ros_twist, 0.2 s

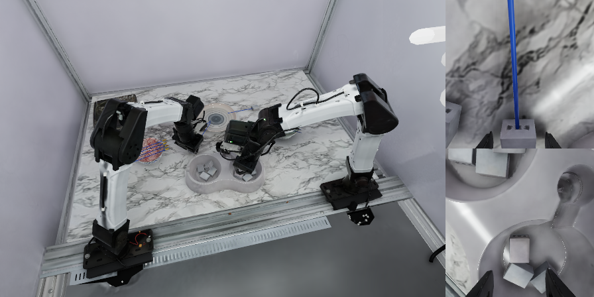R 147 -34 73, 14 20 -97, 78 -62 -2, 45. L 313 118 17, 7 -9 -99, -72 -70 1, 44. Camera -263 151 768, 58 -16 -80, -27 -96 0

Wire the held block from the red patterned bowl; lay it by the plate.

right_twist: {linear: {x: 0.006, y: 0.003, z: -0.041}, angular: {x: -0.07, y: 0.06, z: 0.01}}
right_gripper: {position: 0.037}
left_twist: {linear: {x: 0.000, y: 0.000, z: 0.000}, angular: {x: 0.00, y: 0.00, z: 0.00}}
left_gripper: {position: 0.044}
